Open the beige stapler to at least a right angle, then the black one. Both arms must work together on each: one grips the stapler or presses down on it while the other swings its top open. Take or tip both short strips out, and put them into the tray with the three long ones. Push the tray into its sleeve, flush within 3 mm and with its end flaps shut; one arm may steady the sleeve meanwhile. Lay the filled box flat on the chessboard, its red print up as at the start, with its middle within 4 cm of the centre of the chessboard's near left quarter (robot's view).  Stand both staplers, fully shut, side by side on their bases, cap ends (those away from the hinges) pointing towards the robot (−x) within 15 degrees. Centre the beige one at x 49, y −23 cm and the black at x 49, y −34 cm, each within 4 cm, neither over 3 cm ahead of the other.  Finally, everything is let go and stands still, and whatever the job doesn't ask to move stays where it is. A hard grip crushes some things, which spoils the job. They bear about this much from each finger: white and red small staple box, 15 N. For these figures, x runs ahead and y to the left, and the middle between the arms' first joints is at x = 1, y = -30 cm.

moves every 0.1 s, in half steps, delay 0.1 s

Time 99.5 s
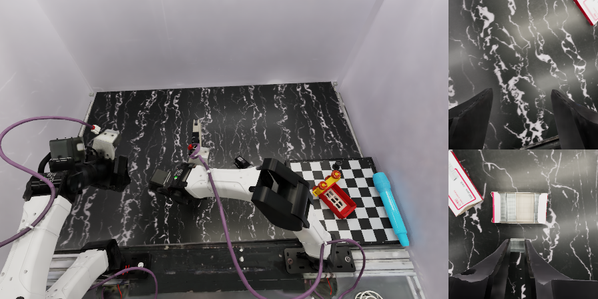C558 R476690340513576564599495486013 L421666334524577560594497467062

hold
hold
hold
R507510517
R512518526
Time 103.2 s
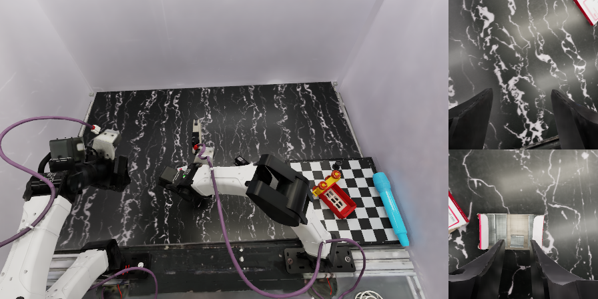C558 R479698346513576564599495486025 L421666334524577560594497467062

R500484500 L477496499500492500500
R500468500 L456492499502484501500
R493444505 L432488497500472500500
R486418507502498501500 L420482497502464501500
R460416521505482504511 L419478499502462501500
R445428530505466504511 L419480499502460501500
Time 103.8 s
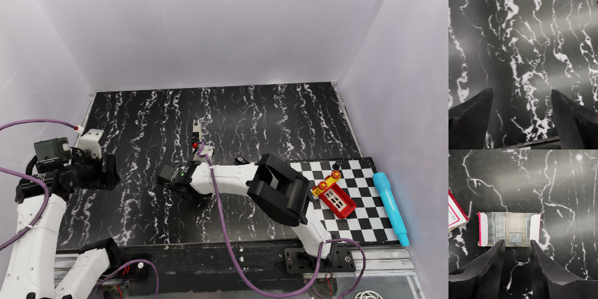C558 R477693346513576564599494487027 L410664334512576564599497485062

R444450534504452501523 L428490498500468500500
R435456539507444504516 L434500496499474502500
R428458544509442508526 L457502498499484502500
R429460542509444511516 L477498502502494501500
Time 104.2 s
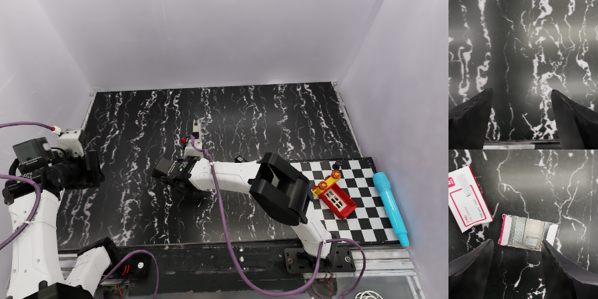C558 R470692349501576565599491509053 L400664333502577564600496502062

R440464533509452511511 L490494505
R450468528508462509500 L493494505
R455468525508470509500 L493494505
R456468523506476511500 L495494506
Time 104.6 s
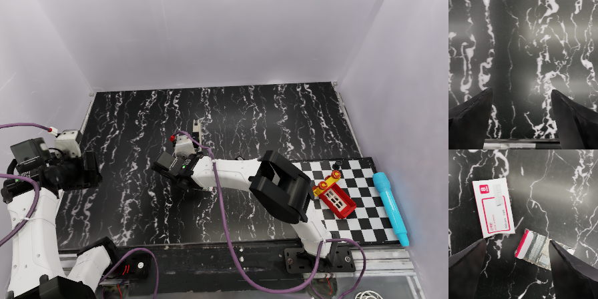C558 R465692351488576564596492528064 L400665333502578563600496502062

R461472524506480511500 L495494506
R462474523506482511500 L496494505
R461476524506484511500 L498494506
R461480524506484508500 L499494504
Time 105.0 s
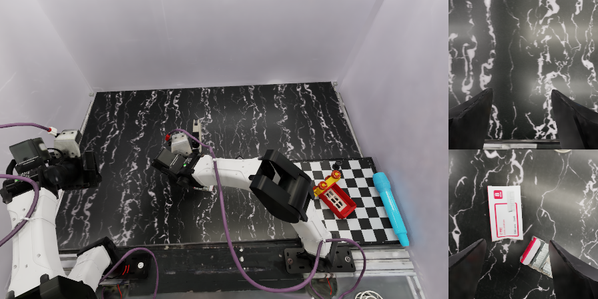C558 R462691352482575564593493536064 L399664333502577564600496502062

R465482522506488508500 L500498503
R469480521505492510500 L499498502
R472476518506494511500
R473472519506496511500
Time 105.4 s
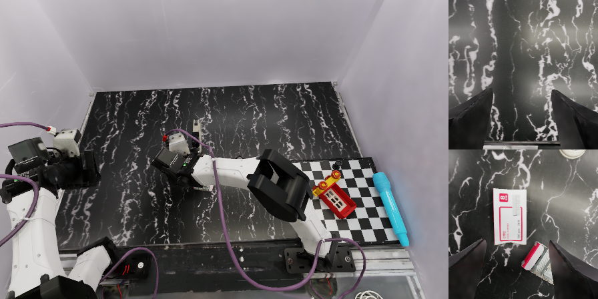C558 R461692353480575562591492539064 L399664334501576564600497502062

R474472518506498511500
R476474516506498511500
R478476516505498510500
R485482511503498508500
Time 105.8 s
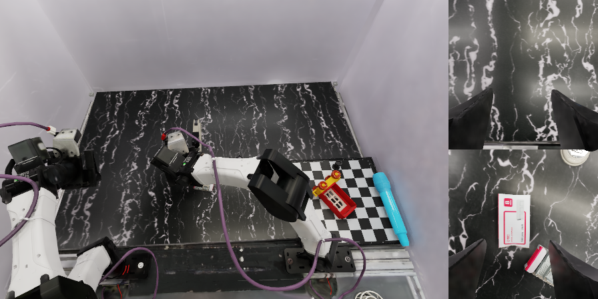C558 R458690354477574564591494540064 L399664334501576565600497501062

R492490506
R496496502
hold
hold
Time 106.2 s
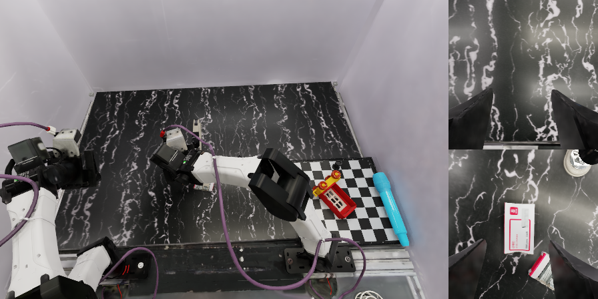C558 R457689355475573564591495541064 L399664334501576565600497502062

hold
R499516504
R498530509
R498542511
R502544510
R506546508
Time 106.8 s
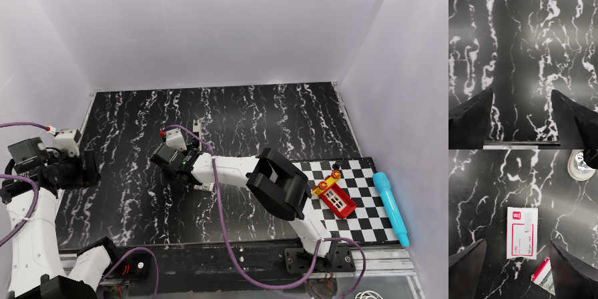C558 R456691356474572565591497541064 L399664334501576565600497502062

R509542505
R509542502
R513546500497500495500
R515546497497500492500
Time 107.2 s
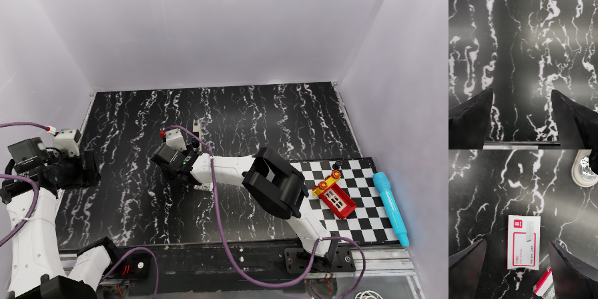C558 R455693358473571565591498541064 L399664334501576565600497502062

R517546496497500492500
R517546496495500493500
R518542494497500495500
R518538494497500495500
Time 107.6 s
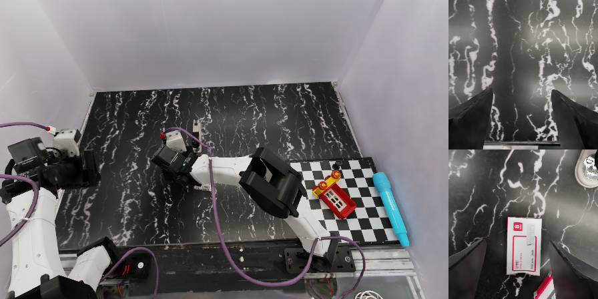C558 R455696358473571565591497541064 L399664334501576565600497502062

R518534494498500493500
R515530495497500495500
R515528495497500495500
R517530493495502493500
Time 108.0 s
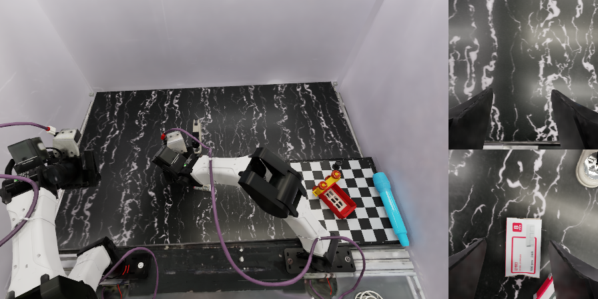C558 R455696358472571565591498541064 L399664334501576565600497502062

R517528493497502492500
R512518495497502495500
R508508497
R507500498
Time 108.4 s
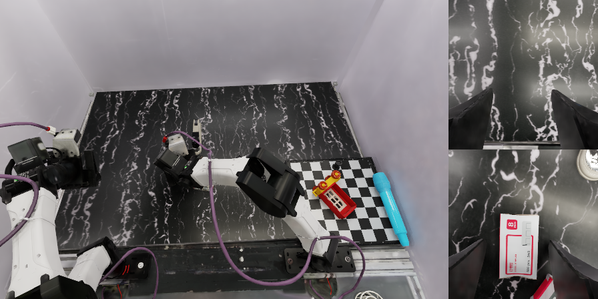C558 R457700357475573564591496541064 L399664334501576565600497502062

R503496500
hold
R503496500
hold
R500496500
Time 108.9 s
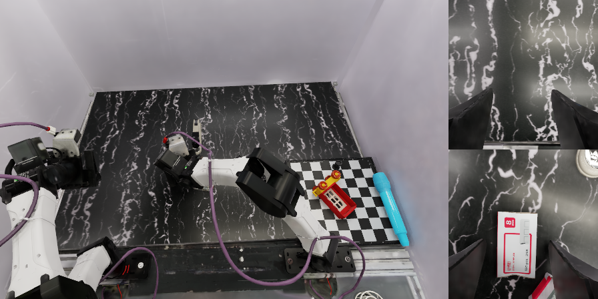C558 R457701357475573563591495541064 L399664334501576565600497502062

R499496502
R499494502
R499494502
R499494502
R499496502502500501495
R499496502502500501495
R499494502502500501492
